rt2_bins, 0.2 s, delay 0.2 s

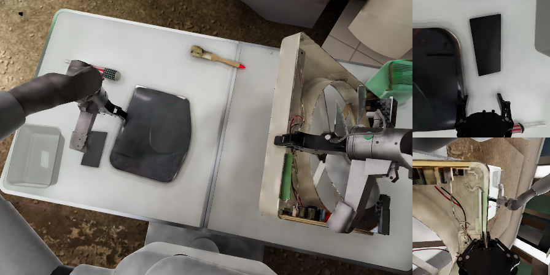R 313 -96 365, 6 73 -68, -2 68 73, 3. L 385 358 14, 0 3 -100, 8 100 3, 70. Camera 159 20 1019, 20 4 -98, 19 -98 0

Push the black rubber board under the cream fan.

0 128 128 128 128 128 128 255 119 108 128 125 129 133 0
